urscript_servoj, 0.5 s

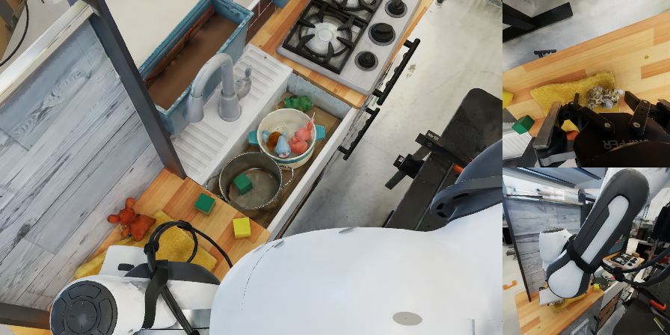R joints 35 68 -2 -84 -5 155 53, 573 366 138, 8 -3 -100, 25 97 -1, 90. Camera 401 295 948, 22 -28 -93, -79 -61 0
servoj([0.6133, 1.1869, -0.0420, -1.4640, -0.0856, 2.6966, 0.9233])
rq_move(1)

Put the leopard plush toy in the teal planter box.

servoj([0.5983, 1.1896, -0.0298, -1.4633, -0.0819, 2.7224, 0.9114])
rq_move(114)
